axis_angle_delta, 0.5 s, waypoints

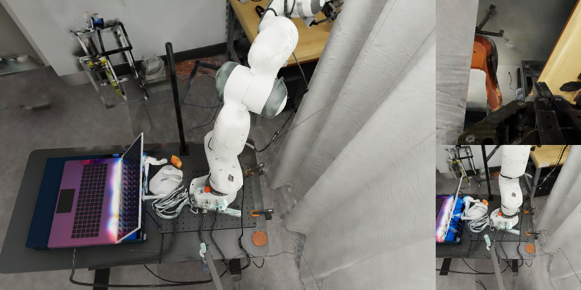R 477 531 580, 57 22 -80, -32 95 2, 1. Camera -46 -470 1351, 3 49 -87, 100 -6 0

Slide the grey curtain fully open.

position: 3.2 -14.7 0.2; rotation: -0.12 -0.38 -0.92 6.3; gripper: 0.0
